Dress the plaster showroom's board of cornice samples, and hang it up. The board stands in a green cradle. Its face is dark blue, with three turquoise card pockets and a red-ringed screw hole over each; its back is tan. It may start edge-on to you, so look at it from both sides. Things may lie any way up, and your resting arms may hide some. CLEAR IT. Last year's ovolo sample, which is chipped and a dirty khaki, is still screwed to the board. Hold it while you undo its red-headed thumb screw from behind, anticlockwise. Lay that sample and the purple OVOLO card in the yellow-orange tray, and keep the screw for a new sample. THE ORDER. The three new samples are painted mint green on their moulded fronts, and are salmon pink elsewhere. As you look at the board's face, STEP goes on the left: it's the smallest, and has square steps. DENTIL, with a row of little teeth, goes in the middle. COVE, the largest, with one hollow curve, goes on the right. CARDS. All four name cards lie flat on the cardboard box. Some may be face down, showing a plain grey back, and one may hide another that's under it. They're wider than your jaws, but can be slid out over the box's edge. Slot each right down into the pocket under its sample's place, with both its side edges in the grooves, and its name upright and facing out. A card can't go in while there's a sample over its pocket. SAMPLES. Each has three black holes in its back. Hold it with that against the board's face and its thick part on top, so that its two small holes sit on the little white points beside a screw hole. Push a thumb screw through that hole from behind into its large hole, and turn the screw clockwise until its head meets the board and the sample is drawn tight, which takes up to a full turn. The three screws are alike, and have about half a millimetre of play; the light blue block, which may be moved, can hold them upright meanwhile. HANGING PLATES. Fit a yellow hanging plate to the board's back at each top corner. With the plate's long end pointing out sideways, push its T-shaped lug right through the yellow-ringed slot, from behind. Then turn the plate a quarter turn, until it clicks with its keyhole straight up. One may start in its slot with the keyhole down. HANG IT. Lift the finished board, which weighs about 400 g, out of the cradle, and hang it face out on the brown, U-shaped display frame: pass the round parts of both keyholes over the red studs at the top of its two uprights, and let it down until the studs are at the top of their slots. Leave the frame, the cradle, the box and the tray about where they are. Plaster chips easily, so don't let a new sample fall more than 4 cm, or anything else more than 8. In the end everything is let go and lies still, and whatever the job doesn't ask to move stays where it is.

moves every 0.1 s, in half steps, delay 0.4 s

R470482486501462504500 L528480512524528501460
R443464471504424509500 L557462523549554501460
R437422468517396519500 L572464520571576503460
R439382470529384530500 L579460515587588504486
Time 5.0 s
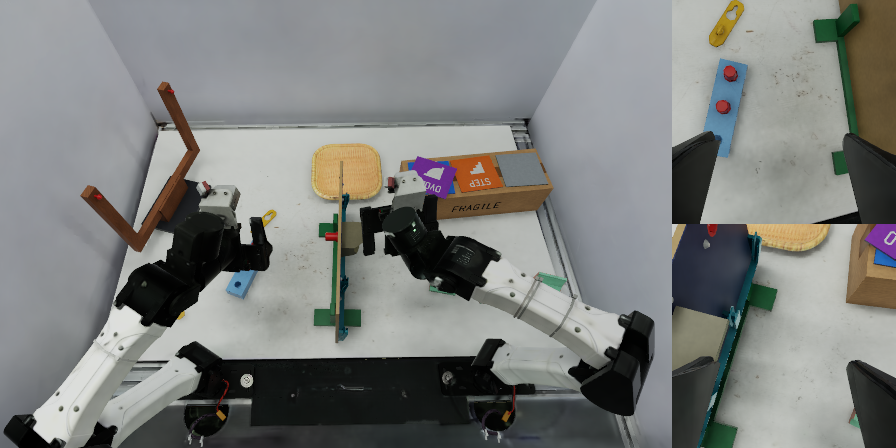C559 R522683361480550584598503521089 L450681350522558578597483485090

R445372477544380535500 L575456512597592504491
R445380479552378535500 L573452512605592506500
R450440476557376531500 L571446512608592509500
R457498471558376525500 L570446505612594511500
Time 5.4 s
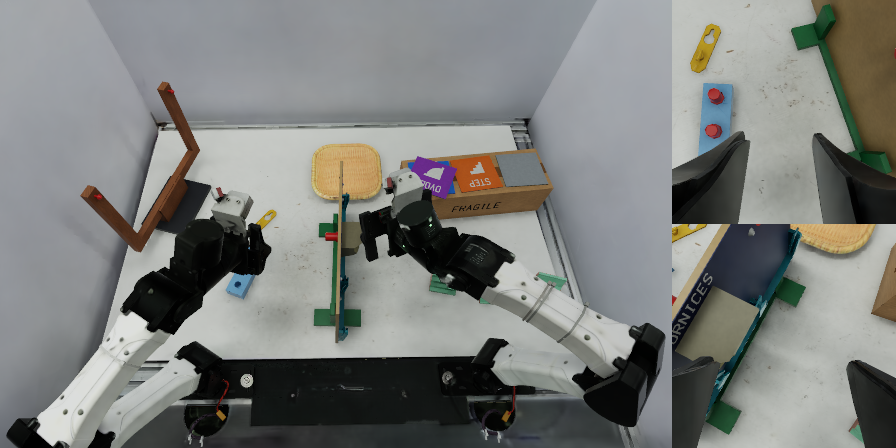C559 R518679359456550575588508546089 L456684351538548579592489462043

R466584477543386520500 L567448499614594512500
R472630486527398517500 L562458494613594514500
R466612485519418516500 L560482487607594516500
R461580482515436515500 L556494484603592516500
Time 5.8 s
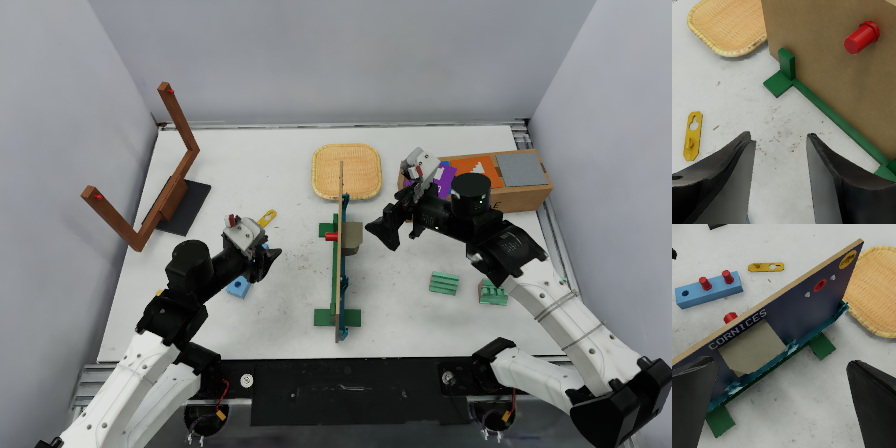C559 R517668360420528553557508582089 L463686353567520571570512430038

R465516481521456516500 L552504494589584513500
R473484483522470514500 L546514503579576511500
R483478482518478512500 L548496503566562507500
R487482483511484506500 L550470506561550502500
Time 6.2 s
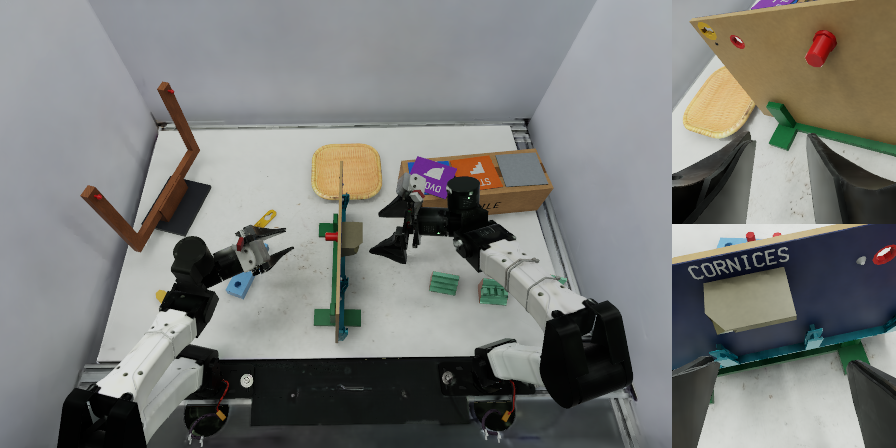C559 R515693361405524518521510597089 L471689356590503543537544418038

R491488484507486505500 L537460499547532499500
R490490486506488503500 L526468493533522498500
R492492488504490503500 L511480494518512499500
R493494493502494502500 L508484500513508498500
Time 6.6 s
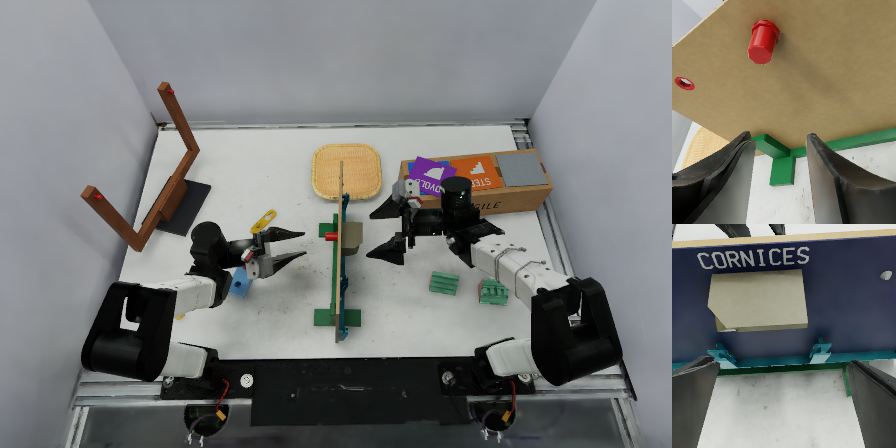C559 R512694361402518509509504599089 L478697358599501511508563423038

R496496497 L508486502508506500500
R500496502 L506488503506504499500
R499498504 L506490503
R499498504 L504496501
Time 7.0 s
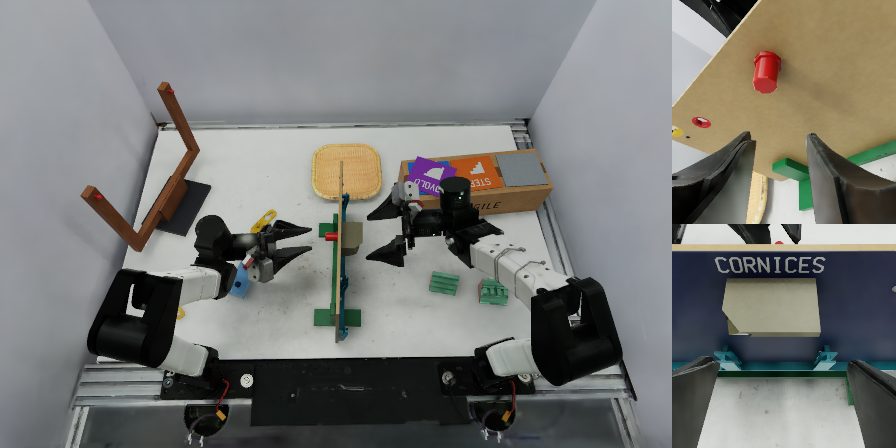C559 R511693359401517504504502600089 L481694358600500501501574432038

R499498504
R501496504
R501496504
R499496504
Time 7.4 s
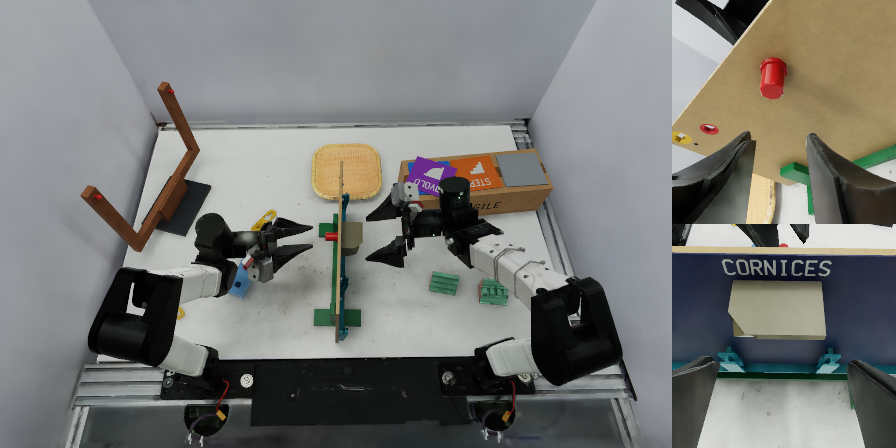C559 R511693359401516503503502600089 L481693358600499500500576435038

R499496504
R499496504
R502496502
R500496502
R500496502
R500496502
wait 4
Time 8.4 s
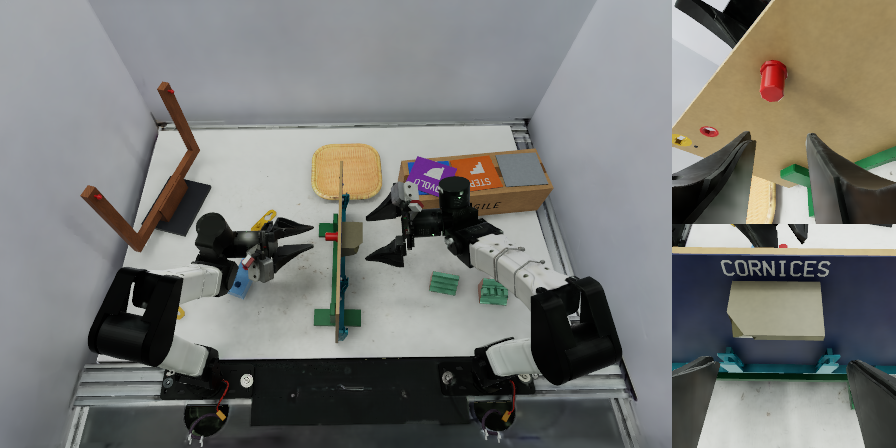C559 R511693359401516503503502600089 L482693358600499499500576435038

R491494506504506501500 L515484505540500502500
R480488510508510502500 L530470512581502503500
R460494507506506501500 L533470510603502504500
R447504502 L527476509608498500500
R449512498500502500500 L517498505590494499500
R457518500496502499500 L515510505573494500500
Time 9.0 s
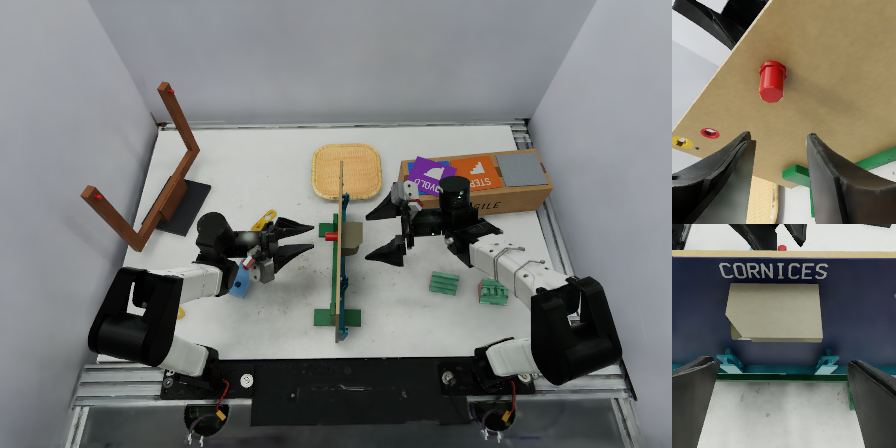C559 R510692359401516504504501600089 L483693358600500498499580440038

R478514506 L520516502547494501500
R490508508 L522516500528494501500
R498504510 L525510495516496501500
R499504506 L526510493508498500500
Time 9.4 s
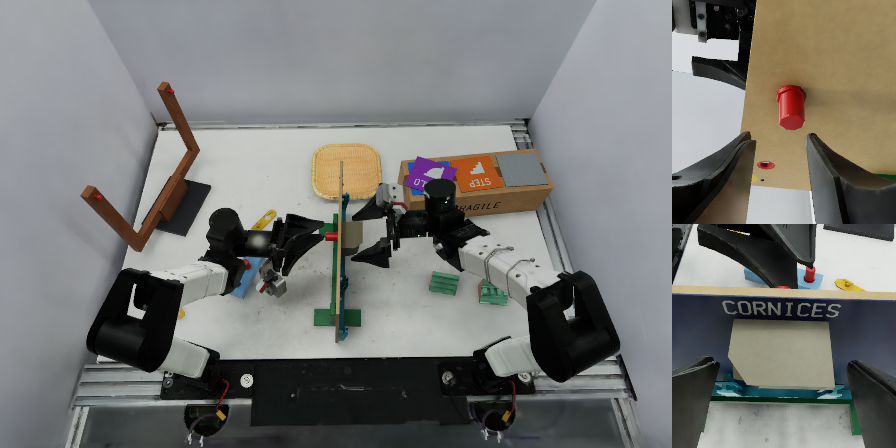C559 R502692358401515503503500600089 L488689358600501496498598482038

R499506506 L515508497
R499506504 L506506501
R499506504 L497498504504496499500
R500506502 L498496502504498499500
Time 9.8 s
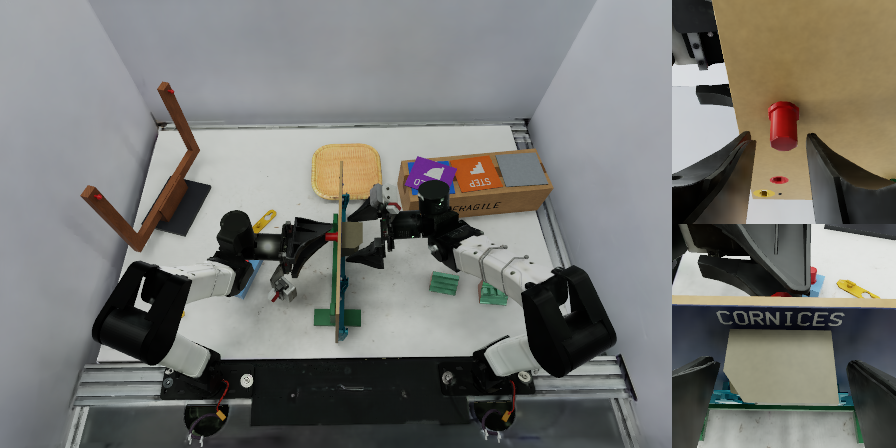C559 R501693358401515503504501600089 L493691358600503496497600496038

R500504500500500500460 L498498502
R500504498500500500460 L498498502
R500502498500498500460 L498498502
R502504500500500500460
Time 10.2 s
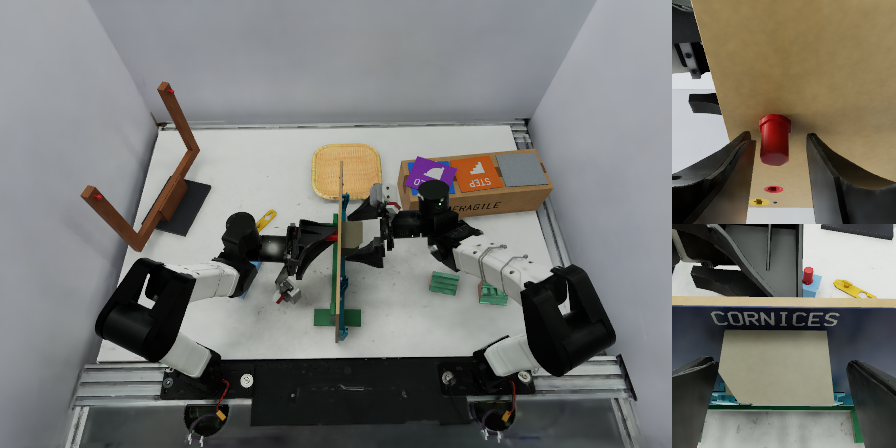C559 R500693359401515504505500600089 L494692357600503496497600496038

R502504500500500500460
R502504500500500500460
R502504500
R502504500 L498504500
